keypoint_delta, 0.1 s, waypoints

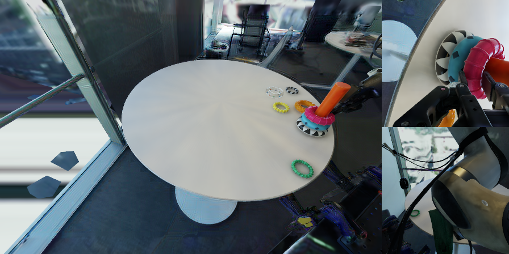R 523 384 447, -70 71 -12, -70 -71 -12, 27. Camera 462, 0 72 69, 100 0 0

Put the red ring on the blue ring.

R506495500510509501491490498
